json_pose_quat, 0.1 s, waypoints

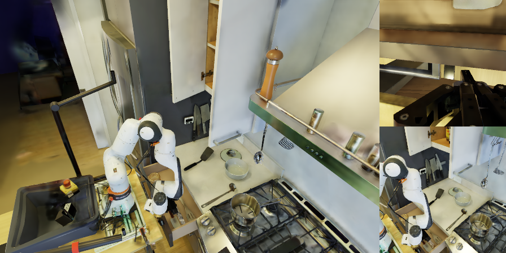R 165 -165 -53, -1 26 -96, 1 -96 -26, 0. Camera -19 -980 1290, 36 72 -59, 89 -45 0
{"arm": {"position": [0.165, -0.165, -0.053], "rotation": [0.133, -0.991, -0.005, 0.003], "gripper": 0.000}}

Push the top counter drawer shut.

{"arm": {"position": [0.168, -0.168, -0.054], "rotation": [0.128, -0.992, 0.000, 0.002]}}
